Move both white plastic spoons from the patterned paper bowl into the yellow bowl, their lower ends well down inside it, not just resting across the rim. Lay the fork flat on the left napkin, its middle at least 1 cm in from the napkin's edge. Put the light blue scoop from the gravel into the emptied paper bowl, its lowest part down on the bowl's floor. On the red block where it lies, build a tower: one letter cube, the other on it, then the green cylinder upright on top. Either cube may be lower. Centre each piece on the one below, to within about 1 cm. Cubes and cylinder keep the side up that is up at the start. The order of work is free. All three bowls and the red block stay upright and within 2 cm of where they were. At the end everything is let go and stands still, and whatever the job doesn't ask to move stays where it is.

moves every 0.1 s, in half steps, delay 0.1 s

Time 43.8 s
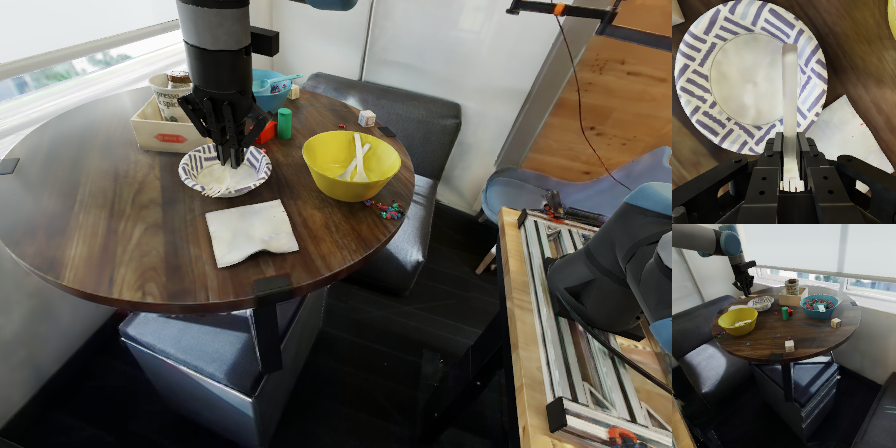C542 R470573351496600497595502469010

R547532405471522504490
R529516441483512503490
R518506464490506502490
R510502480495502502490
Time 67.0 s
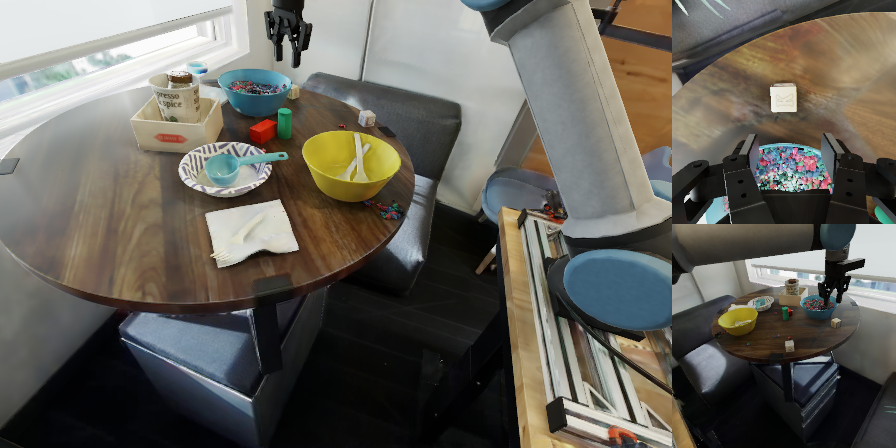C542 R477567475499600500579501439050

R514514527
R507512512
R504512506
R501510503
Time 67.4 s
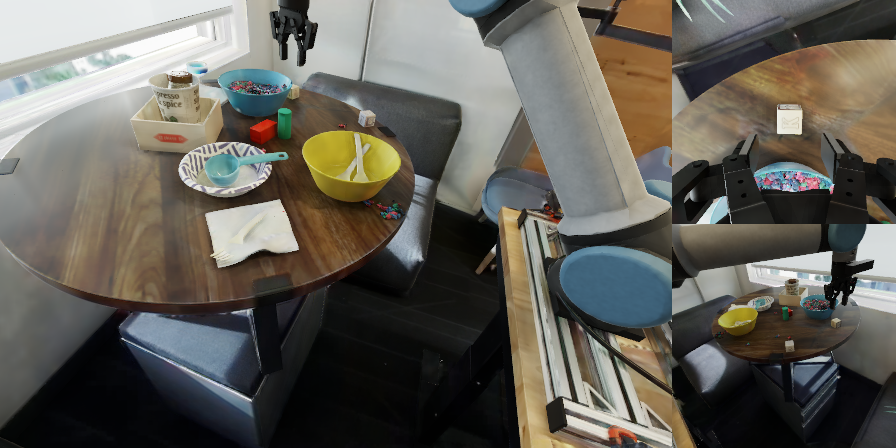C542 R478567479500600500580500440050

R502510501
R500508500
R500504500
hold
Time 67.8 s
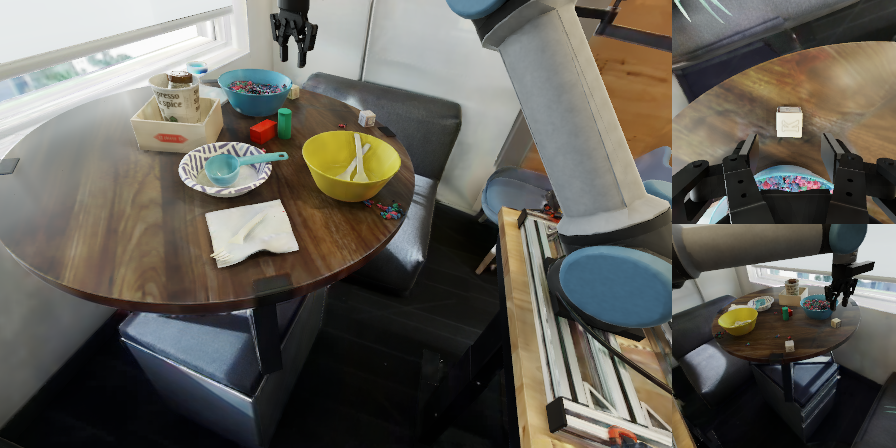C542 R479569479500600500580500440050

hold
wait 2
R499508497
R499518497
R499528497
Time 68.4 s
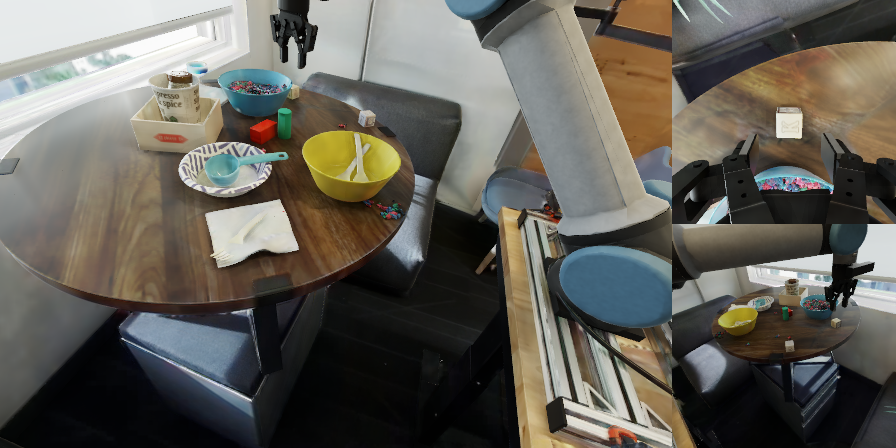C542 R479569479500600500580499440050

R500534496500502500500
R498536495
R498538495
R498538495
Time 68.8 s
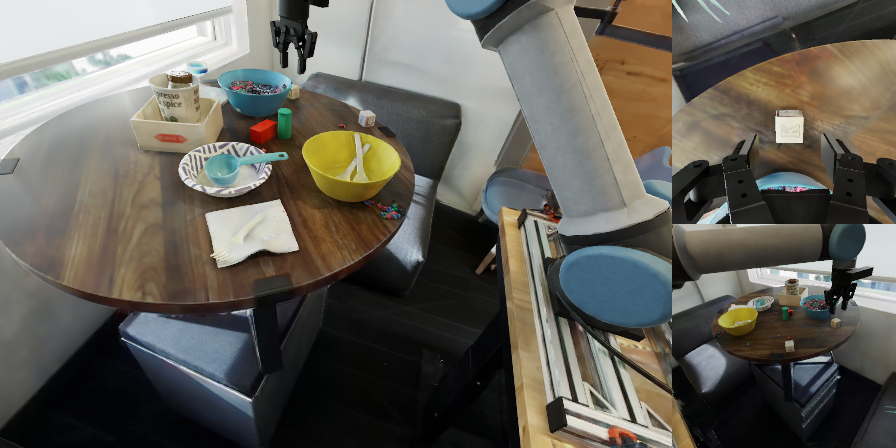C542 R479573479500600500580499440050

R498540495500502500500
R498542495
R498544495
R498544495
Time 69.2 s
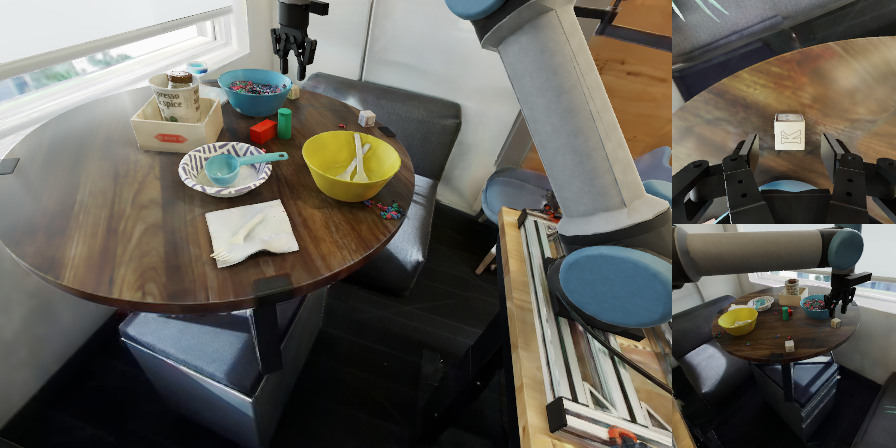C542 R479577479500600500579500439050

R498544495
R497542496
R497540496
R497534496
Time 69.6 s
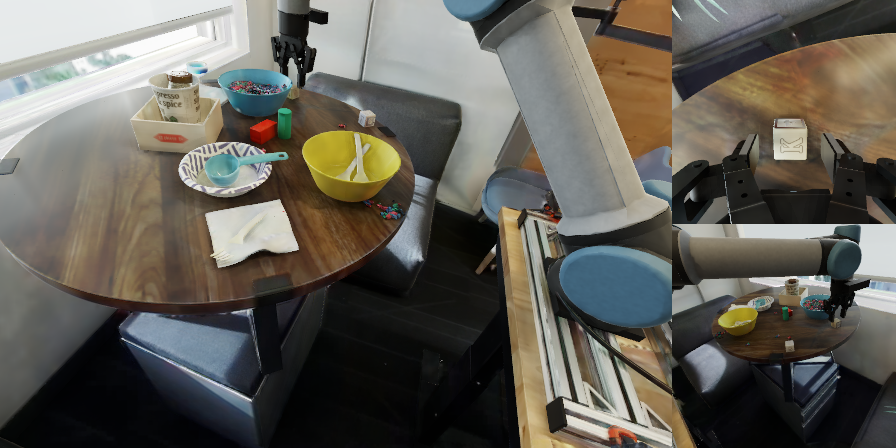C542 R479582479500600500579500439050

R498528495
R498522495
R498518495
R498514495
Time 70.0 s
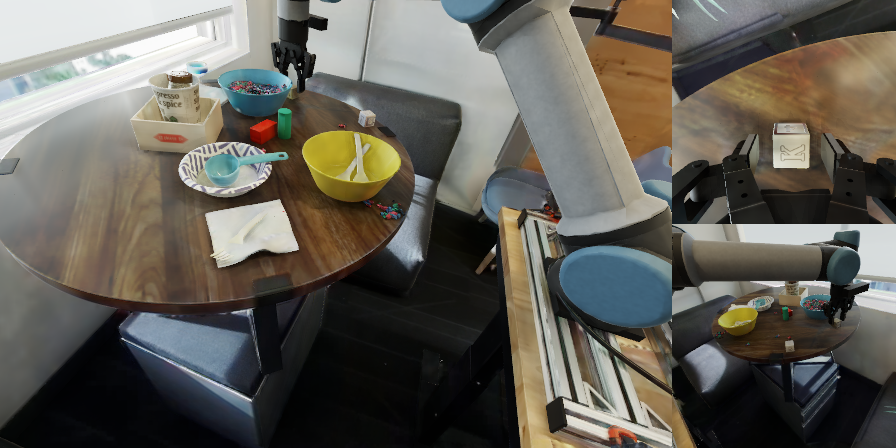C542 R479585479500600500579500439050

R498510495
R498508495500500500460
R498506495500500500460
R497504496500500500460
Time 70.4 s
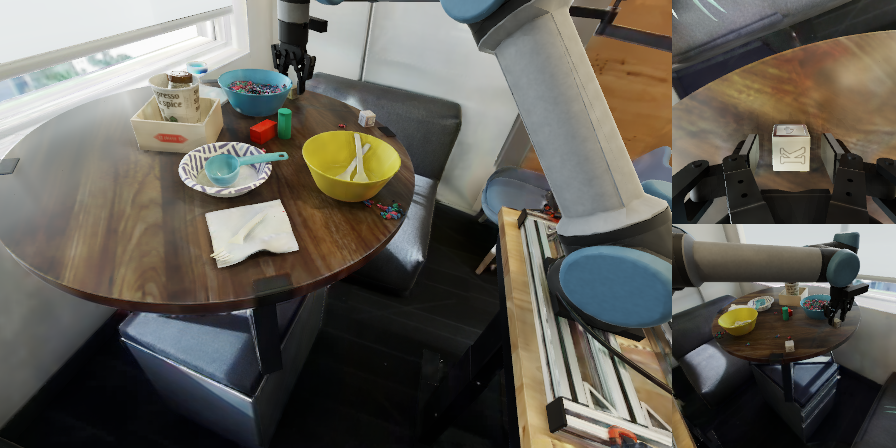C542 R479586479500600500579500439050

R497502496
R499500497500500500465
R498500499500500500473
R498500499500500500473
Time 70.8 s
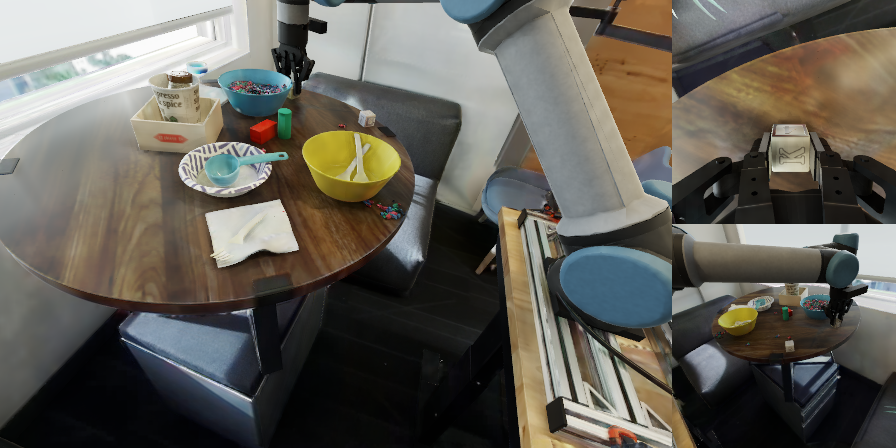C542 R479586478500600500579500439027

R498500499500500500473
R501500498
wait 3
R500490500
R500482500
R500460500
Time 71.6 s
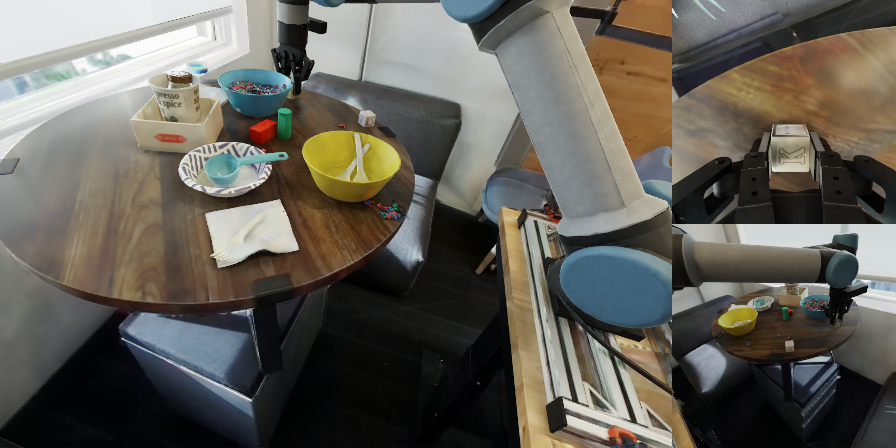C542 R478586478500600500579500439027

R500440500
R498410490
R496384480
R494366463
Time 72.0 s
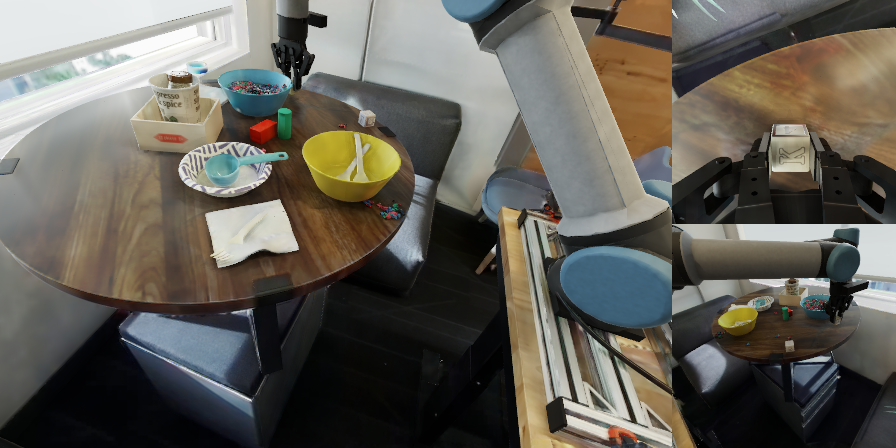C542 R478580477501600499579499439027

R493354452
R493370452
R493386456
R495418469
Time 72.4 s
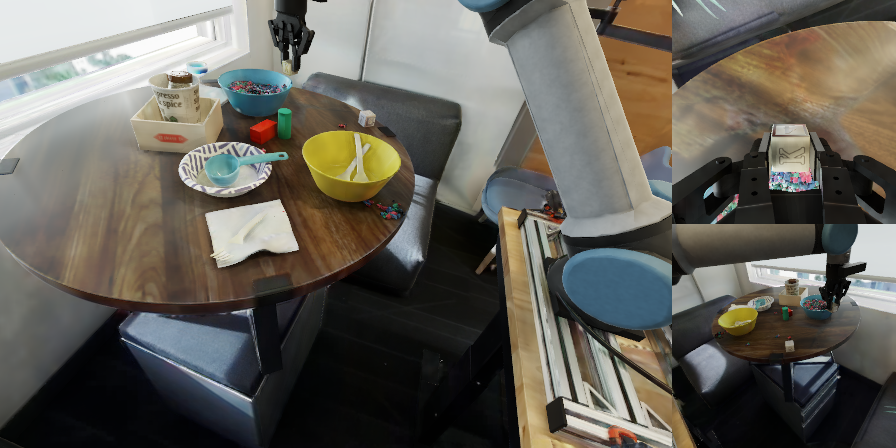C542 R478566472501600499579499439027

R496442480
R498462490
R500472496
R501478498
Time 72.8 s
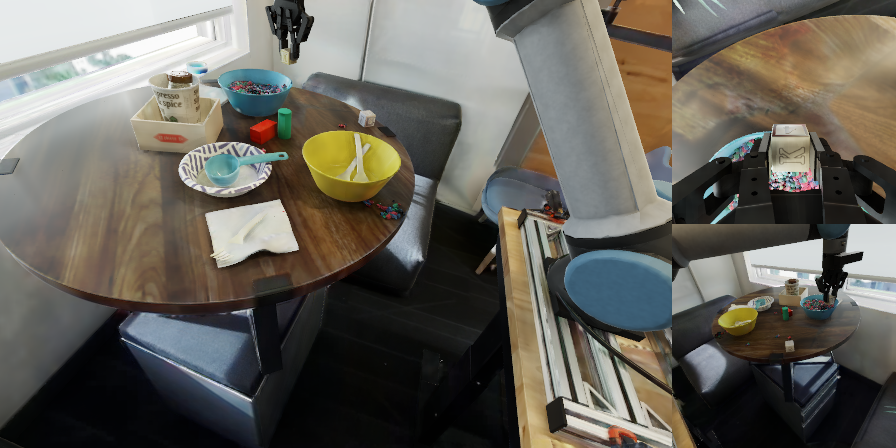C542 R477561469501600499579499439027

R500480500
R500482500
R499488502
R499492502
